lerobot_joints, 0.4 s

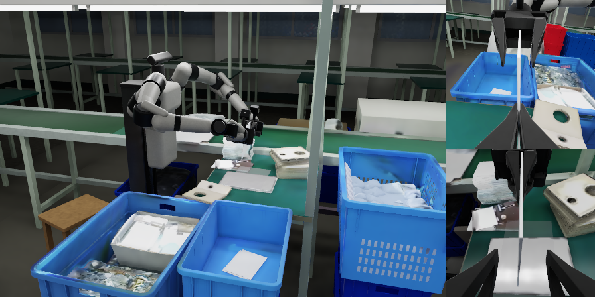R joints -48 62 -46 -105 50 6 -67, 440 -78 262, -10 90 -42, 99 7 -8, 45. L joints -52 60 -71 -101 68 -22 -51, 428 28 251, 7 -100 -5, -99 -8 10, 2. Camera 898 -1663 812, -31 89 -34, 94 33 0
{"right_j1.pos": -48.1, "right_j2.pos": 62.1, "right_j3.pos": -46.2, "right_j4.pos": -104.8, "right_j5.pos": 49.8, "right_j6.pos": 5.8, "right_j7.pos": -67.3, "right_grip.pos": 50, "left_j1.pos": -51.9, "left_j2.pos": 60.1, "left_j3.pos": -70.6, "left_j4.pos": -100.9, "left_j5.pos": 67.7, "left_j6.pos": -22.2, "left_j7.pos": -50.9, "left_grip.pos": 2}

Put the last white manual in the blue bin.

{"right_j1.pos": -48.0, "right_j2.pos": 61.1, "right_j3.pos": -46.7, "right_j4.pos": -105.2, "right_j5.pos": 48.9, "right_j6.pos": 6.3, "right_j7.pos": -66.0, "right_grip.pos": 47, "left_j1.pos": -52.6, "left_j2.pos": 59.3, "left_j3.pos": -70.5, "left_j4.pos": -101.2, "left_j5.pos": 67.0, "left_j6.pos": -21.7, "left_j7.pos": -49.8, "left_grip.pos": 0}
